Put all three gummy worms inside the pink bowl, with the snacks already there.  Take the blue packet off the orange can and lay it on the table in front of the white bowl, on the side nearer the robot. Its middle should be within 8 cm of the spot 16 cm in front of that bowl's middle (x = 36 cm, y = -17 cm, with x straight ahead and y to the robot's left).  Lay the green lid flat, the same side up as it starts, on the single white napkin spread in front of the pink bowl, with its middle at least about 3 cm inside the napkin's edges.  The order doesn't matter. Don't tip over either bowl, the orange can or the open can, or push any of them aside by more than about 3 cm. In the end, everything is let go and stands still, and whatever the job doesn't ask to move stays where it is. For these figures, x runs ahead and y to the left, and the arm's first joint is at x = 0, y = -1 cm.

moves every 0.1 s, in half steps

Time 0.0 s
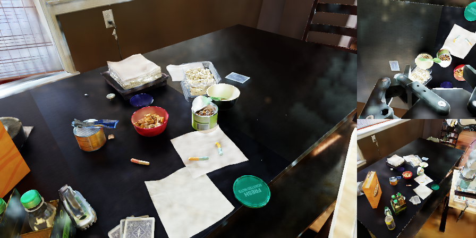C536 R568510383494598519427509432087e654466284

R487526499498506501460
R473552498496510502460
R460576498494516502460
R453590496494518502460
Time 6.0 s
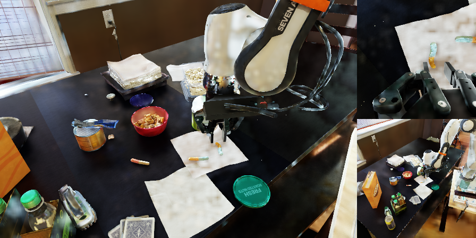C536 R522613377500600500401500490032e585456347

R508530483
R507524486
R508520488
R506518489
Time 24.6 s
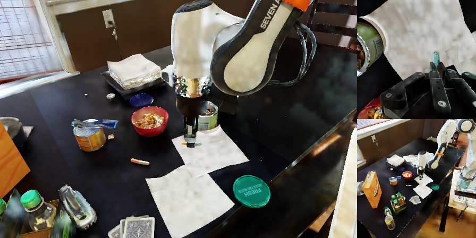C536 R502608371498600501486501401009e582459350

R443476540496526495492
R437482542496530495492
R427482549496534495492
R436494538494528496492
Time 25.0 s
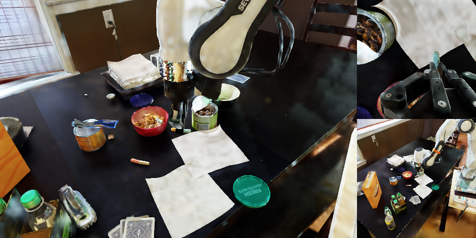C536 R495602379498600502476502403009e581460351

R432498540494530496492
R427500542494532496492
R419496550494536496492
R431502538494530496492
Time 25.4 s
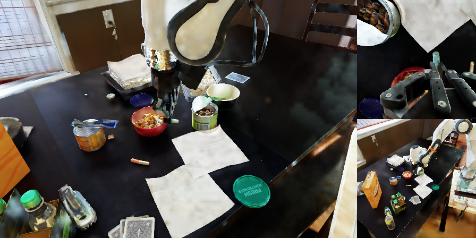C536 R487598386498600502464501407009e578462354

R428506540494530496492
R425510543494532496492
R422510546494534496492
R430514541493530494492
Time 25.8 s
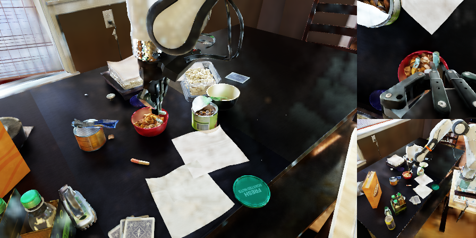C536 R478595393497600502453501412009e574466356

R443534529493524494492
R456550519495520493492
R465560510496518495492
R473560507496516495492
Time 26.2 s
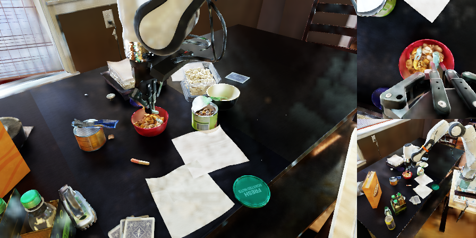C536 R473598396498600501447500415009e570471359

R475554508496514495492
R477546508498512496492
R477542508498510496492
R479540507498510496492
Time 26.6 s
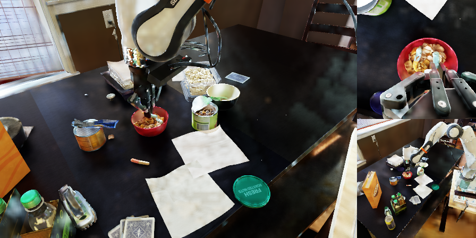C536 R472602397499600500445500416009e568474360

R479542507498510496492
R479540507498510496492
R483536505499510498492
R485530504499508498492
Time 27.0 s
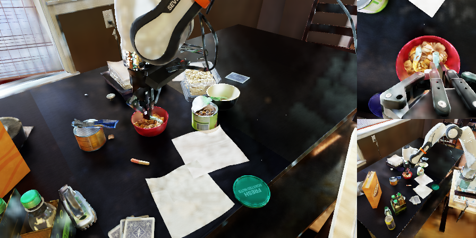C536 R471604398499600500444499417009e566476361

R486526502501508497492
R486524502501508497492
R486524502501508497492
R487522501
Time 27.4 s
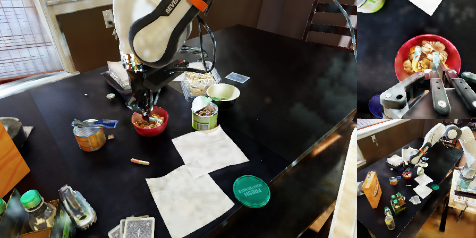C536 R470606398499600500442500419009e565477361

R492516501
R497508503
hold
R503496503
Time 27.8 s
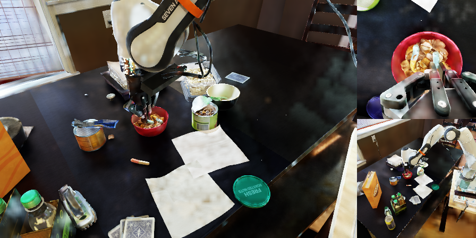C536 R469608398500600500441500419009e563479361

R504494500
R506496498
R507496495
R507496495
R505496496
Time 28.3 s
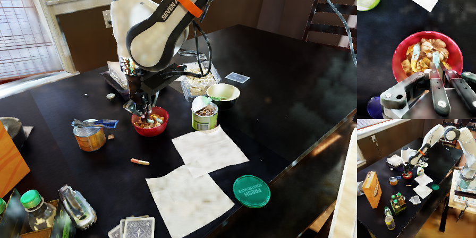C536 R469608398500600500441500419009e563479362

R505496496
R503496497
R503496497
R503496497500498500516
R503496497500498500516
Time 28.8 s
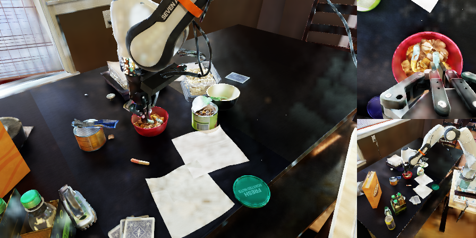C536 R469608398500600500441500419013e563479361

R504496498500498500515
R504498498500500500506
R504500500
R504502500
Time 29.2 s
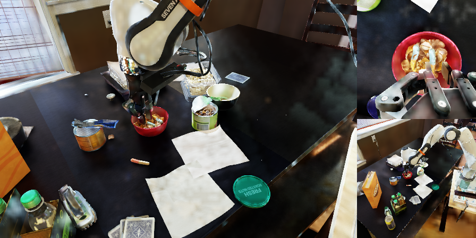C536 R469607398500600500441500419024e564479361

R504502500
hold
hold
hold
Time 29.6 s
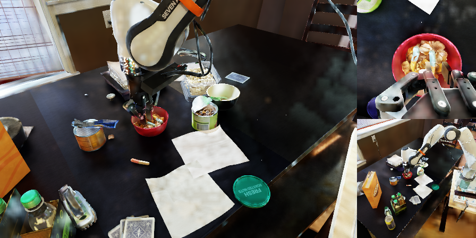C536 R469608398500600500441500419024e564478361

hold
R497474499
R496446495500498500500
R490444465498490501508
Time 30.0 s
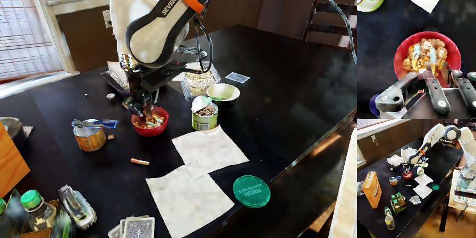C536 R469604398500600501441501419025e564477360

R485450435498480501508
R482466416497474499506
R481494406497472499500
R481514406499470498500
